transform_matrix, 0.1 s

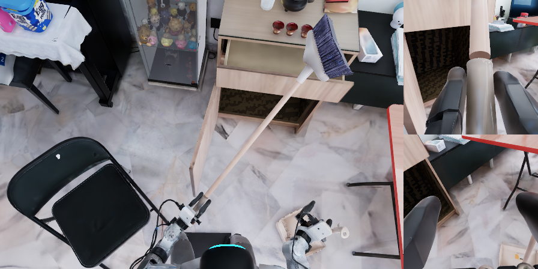R 191 -356 861, 66 -68 -31, -75 -65 -17, 68. L 253 35 779, 73 -68 -4, -68 -73 5, 22. Camera 75 39 1869, 37 1 -93, 0 -100 -1
right matrix: 0.088 -0.745 0.661 0.191 -0.345 -0.645 -0.682 -0.356 0.934 -0.168 -0.314 0.861; gripper: 0.068
left matrix: 0.069 -0.682 0.728 0.253 0.010 -0.729 -0.685 0.035 0.998 0.054 -0.044 0.779; gripper: 0.022

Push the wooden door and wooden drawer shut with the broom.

right matrix: 0.068 -0.740 0.669 0.203 -0.347 -0.646 -0.680 -0.348 0.935 -0.186 -0.300 0.870; gripper: 0.069
left matrix: 0.095 -0.688 0.720 0.258 0.029 -0.721 -0.693 0.021 0.995 0.086 -0.048 0.779; gripper: 0.000
